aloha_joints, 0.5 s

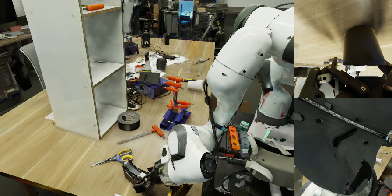R joints 68 42 -18 -116 -77 147 145, 466 384 45, 67 -23 -71, 33 94 0, 83. Camera 258 896 726, 29 -82 -50, -94 -34 0
[1.181, 0.737, -0.323, -2.032, -1.340, 2.568, 2.524, 1.00]

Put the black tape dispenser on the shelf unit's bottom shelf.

[1.192, 0.734, -0.329, -2.032, -1.339, 2.556, 2.526, 1.00]
